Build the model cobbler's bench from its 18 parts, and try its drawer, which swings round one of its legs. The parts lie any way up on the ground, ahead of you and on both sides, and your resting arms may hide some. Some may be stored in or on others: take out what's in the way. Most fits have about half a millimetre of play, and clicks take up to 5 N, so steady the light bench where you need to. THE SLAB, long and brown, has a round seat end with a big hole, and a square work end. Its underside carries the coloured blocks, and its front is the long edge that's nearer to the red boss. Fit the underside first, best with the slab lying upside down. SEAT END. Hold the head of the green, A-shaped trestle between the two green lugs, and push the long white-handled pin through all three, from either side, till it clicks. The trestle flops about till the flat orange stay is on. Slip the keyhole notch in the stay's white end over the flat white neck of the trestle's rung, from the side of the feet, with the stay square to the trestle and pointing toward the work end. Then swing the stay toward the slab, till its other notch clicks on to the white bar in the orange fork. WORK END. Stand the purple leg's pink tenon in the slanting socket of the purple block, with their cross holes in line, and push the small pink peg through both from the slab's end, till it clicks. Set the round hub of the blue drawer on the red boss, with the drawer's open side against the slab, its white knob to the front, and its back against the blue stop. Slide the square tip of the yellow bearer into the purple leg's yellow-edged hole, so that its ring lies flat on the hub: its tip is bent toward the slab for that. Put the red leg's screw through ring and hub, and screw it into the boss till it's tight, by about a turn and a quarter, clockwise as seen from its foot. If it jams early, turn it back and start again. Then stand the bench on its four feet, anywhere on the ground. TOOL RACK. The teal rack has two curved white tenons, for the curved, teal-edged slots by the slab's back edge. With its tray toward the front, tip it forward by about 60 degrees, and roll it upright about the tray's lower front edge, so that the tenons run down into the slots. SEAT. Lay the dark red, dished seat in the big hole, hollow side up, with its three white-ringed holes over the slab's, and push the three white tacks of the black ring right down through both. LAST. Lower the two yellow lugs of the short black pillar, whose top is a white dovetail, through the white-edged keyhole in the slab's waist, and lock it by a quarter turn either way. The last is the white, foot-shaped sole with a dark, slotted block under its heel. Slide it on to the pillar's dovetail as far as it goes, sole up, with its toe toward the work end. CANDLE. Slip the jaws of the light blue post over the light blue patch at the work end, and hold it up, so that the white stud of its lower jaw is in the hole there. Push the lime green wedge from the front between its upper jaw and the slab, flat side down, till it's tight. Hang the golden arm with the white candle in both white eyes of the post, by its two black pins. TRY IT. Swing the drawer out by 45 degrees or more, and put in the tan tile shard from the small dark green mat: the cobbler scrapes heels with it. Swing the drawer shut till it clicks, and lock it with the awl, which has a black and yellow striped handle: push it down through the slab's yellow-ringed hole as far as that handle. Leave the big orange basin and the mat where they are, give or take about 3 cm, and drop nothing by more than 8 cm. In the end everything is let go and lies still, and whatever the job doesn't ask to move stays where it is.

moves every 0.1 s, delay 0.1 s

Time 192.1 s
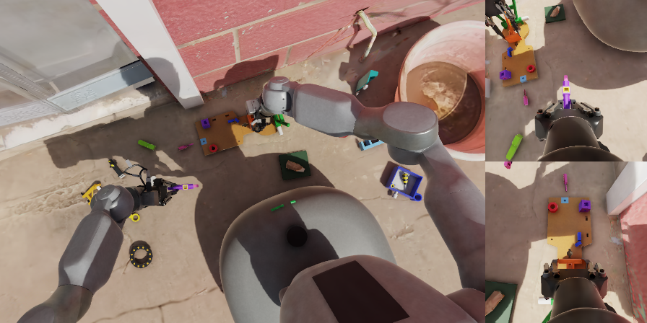C587 R509781302474596493472500596060e591655269 L444769242535593512503512401016e416632173

L511491526507513511490
L512491527507513511490
L513491528508513511490
L512492527508513512490
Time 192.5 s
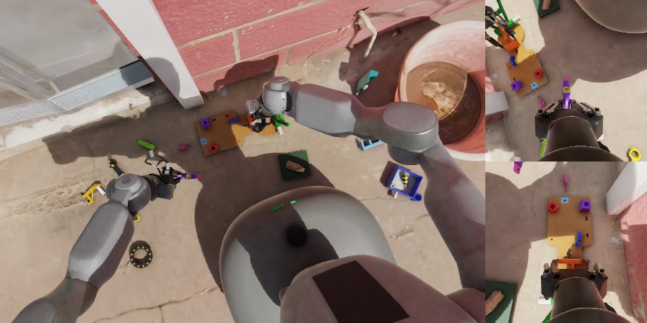C587 R509781302474596493472500596060e591655269 L447766253521596517482521404016e416631176

L512492527507512512490
L512492527507512511490
L511492526507513511490e504507510
L510492525507513512490e505508510
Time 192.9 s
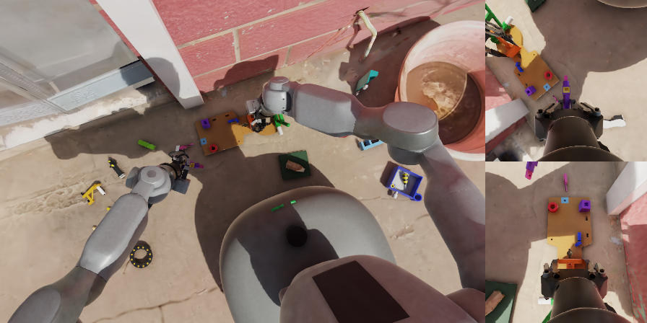C587 R509781302474596493472500596060e591655269 L450763264508597525461526411016e417632182

L512492527508512512490
L512492527508512512490
L511493526507513512490
L510493526507513512490
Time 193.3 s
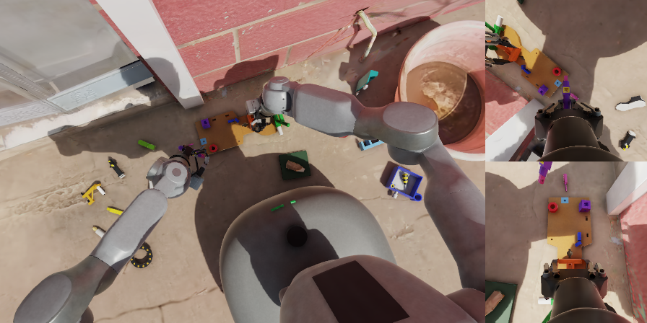C587 R509781302474596493472500596060e591655269 L454759275496593535442526423016e419635187

L509492526507512512490
L509493526507512512490
L510493526507512512490
L509493526507512512490
